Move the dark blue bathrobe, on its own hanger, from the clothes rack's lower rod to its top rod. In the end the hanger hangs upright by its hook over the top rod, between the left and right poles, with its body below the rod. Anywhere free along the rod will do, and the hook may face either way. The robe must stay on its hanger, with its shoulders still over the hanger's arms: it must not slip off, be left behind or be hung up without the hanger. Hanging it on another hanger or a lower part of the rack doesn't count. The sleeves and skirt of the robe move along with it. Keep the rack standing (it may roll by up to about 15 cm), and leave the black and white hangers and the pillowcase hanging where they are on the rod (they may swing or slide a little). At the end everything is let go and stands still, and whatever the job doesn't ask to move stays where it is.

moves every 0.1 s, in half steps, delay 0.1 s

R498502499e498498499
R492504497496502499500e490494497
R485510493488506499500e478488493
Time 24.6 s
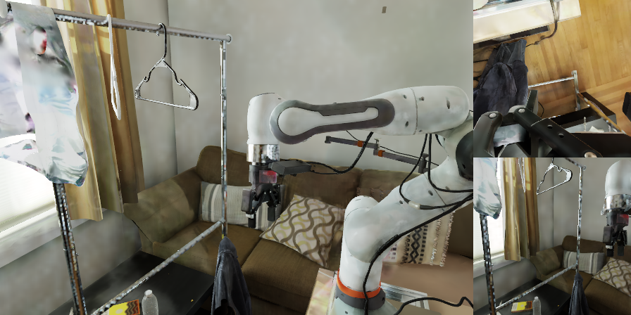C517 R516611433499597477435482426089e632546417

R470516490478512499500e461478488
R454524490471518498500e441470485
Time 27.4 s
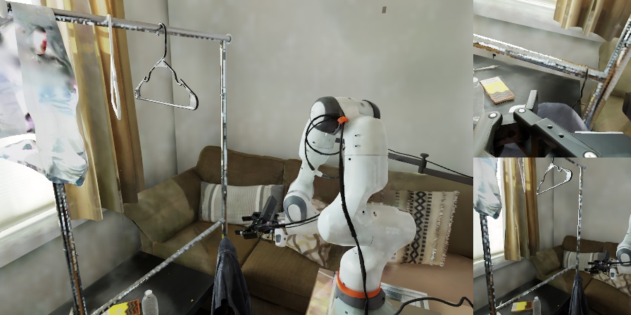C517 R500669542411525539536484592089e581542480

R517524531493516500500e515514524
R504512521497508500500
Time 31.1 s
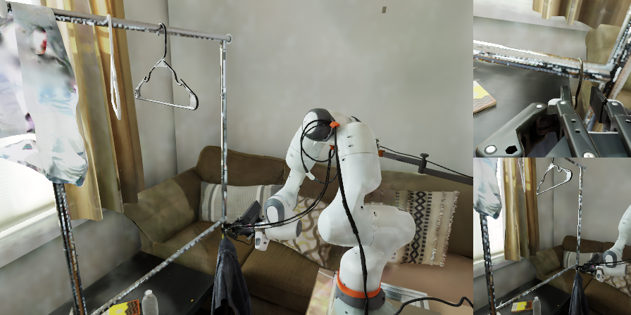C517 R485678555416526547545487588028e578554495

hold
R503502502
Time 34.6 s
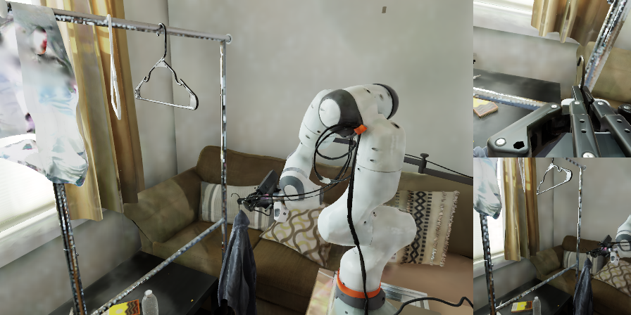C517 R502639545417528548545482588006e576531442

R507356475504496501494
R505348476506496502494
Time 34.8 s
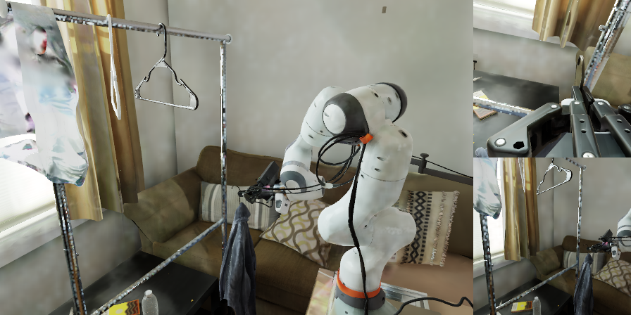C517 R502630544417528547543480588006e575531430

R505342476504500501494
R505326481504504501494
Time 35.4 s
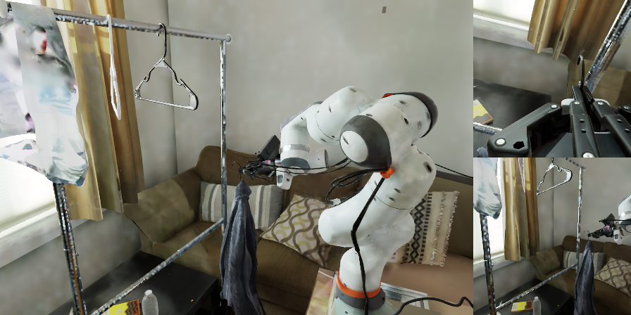C517 R502604541419529550545476586006e577537405

R494350501505512504494
R493340500505514504494
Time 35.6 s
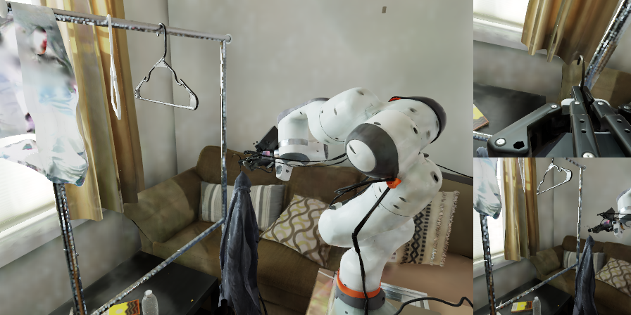C517 R502595540421529554548475584006e579539399

R493336502505516504494
R494320505503518502494
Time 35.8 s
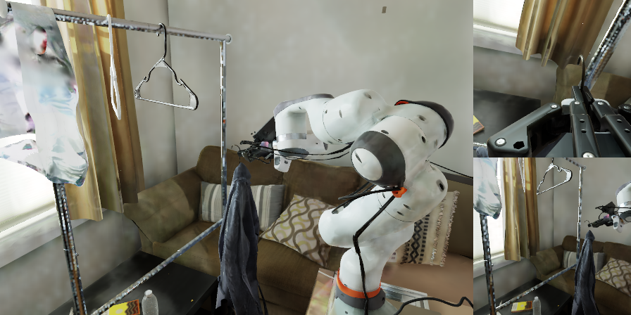C517 R502586540423529556550474582006e580542395

R491352506505514504494
R491344506505514504494
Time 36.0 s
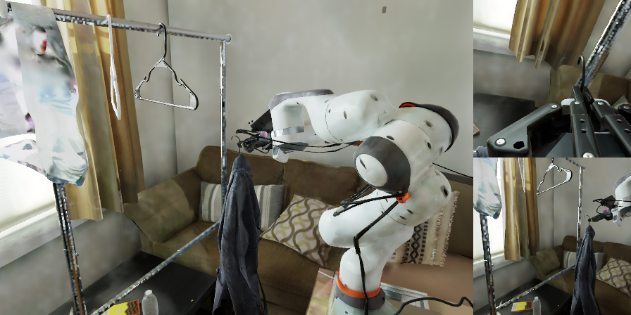C517 R501576540425529560554473580006e581543393

R492342507506516502494
R491324508504518501494
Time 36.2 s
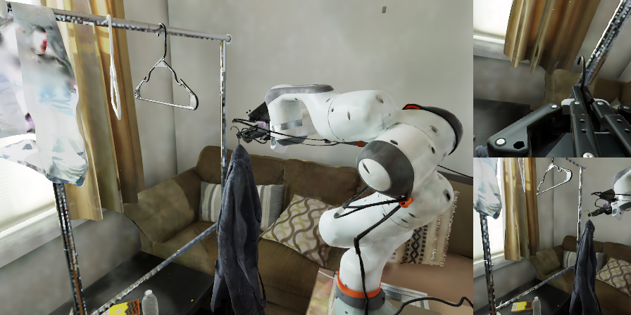C517 R501570540426528562555473579006e581544391

R492354507506514502494
R491348508506516502494
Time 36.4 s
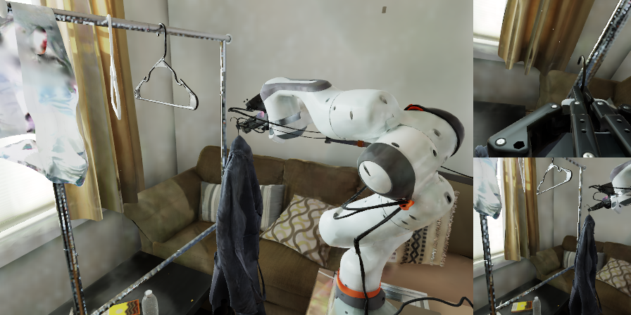C517 R500558539429529565558472576005e581545390

R497342513506520499494
R498324516506524499494
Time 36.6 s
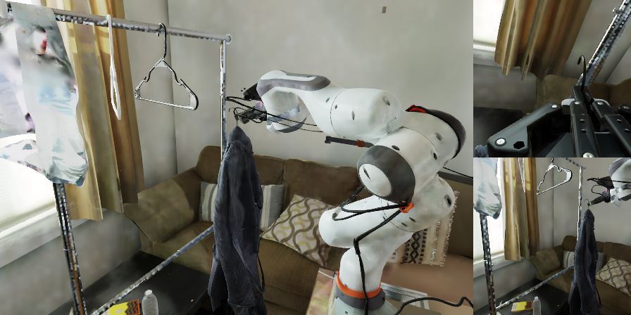C517 R499550539431528567560471574005e580546389

R498356516504518501494
R495354514504518501494
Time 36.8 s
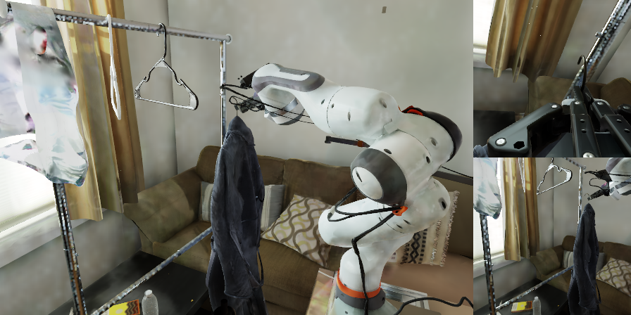C517 R499539539435527571564470571005e577547388

R496350515504518498494
R493330520502518497494
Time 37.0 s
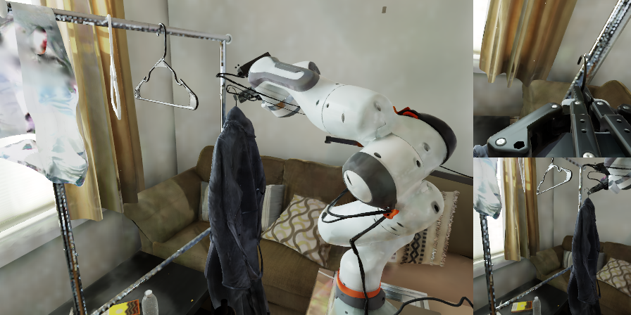C517 R498531539437527573566469568005e573548387

R489314521501518496494
R493356522500514497494
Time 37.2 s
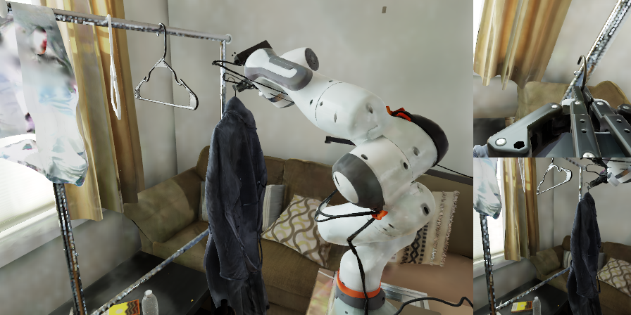C517 R497521539440527575568468566005e569549388

R492356527498512499494
R490352533497512498494
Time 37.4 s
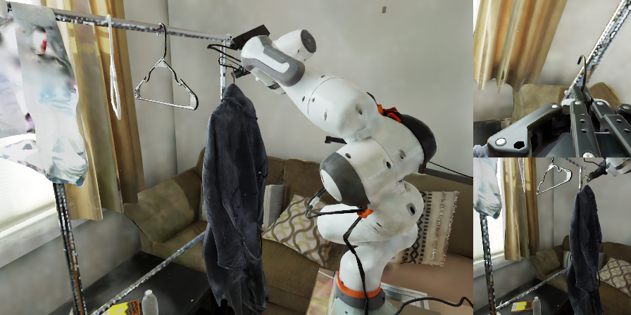C517 R496512539441527576569467565005e565549389

R485334539495510496494
R491362538496508499494
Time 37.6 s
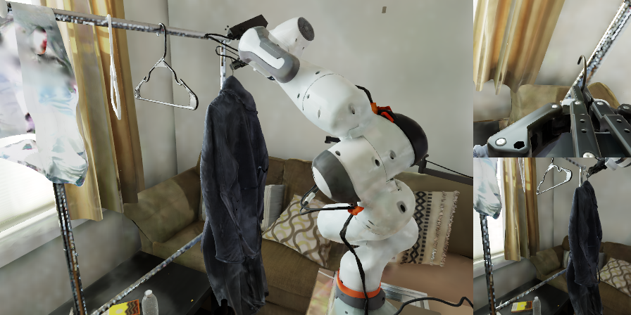C517 R494503538443528577570467563005e561548392

R492352544496508499494
R496366545496506499494
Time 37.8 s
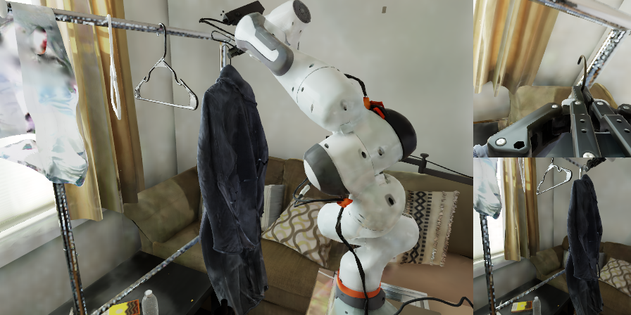C517 R493496539444529578571467563005e558547396

R496368545496506499494
R502396540
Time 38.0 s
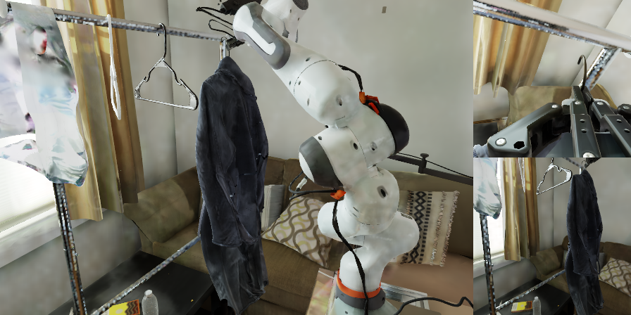C517 R491487540446531578571467562005e557544402

R509424534
R514448531
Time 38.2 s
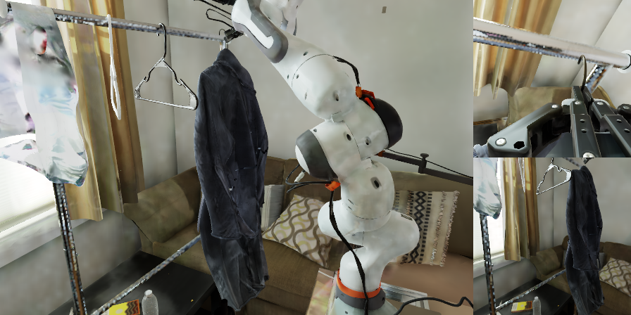C517 R490482541446531578571467563005e556542406

R515462527
R515468524
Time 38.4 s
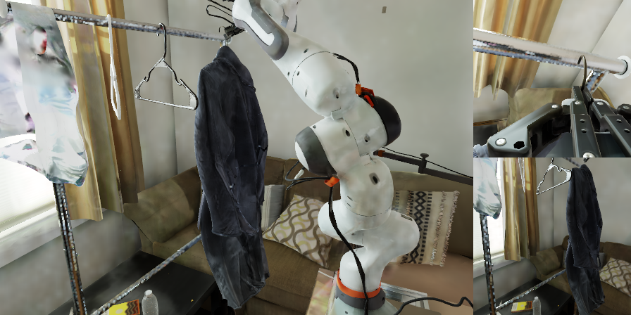C517 R490480542446532578571468563005e556541409

R513470520
R506474509
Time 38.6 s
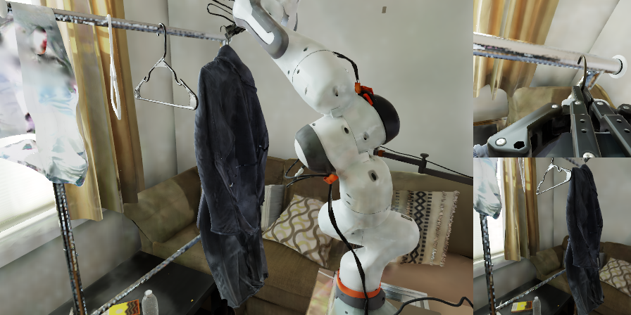C517 R491479543446532578572468562005e556541410

R500480500
R495488494
